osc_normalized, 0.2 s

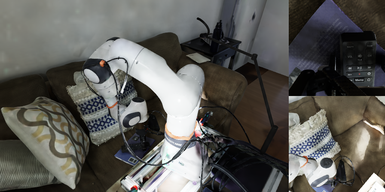R 97 295 181, 0 -11 -99, -61 -78 9, 68. Camera -522 -296 1158, 60 56 -57, 69 -73 0

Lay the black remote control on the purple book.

[-0.001, 0.002, 0.001, 0.000, 0.000, 0.004, -0.54]
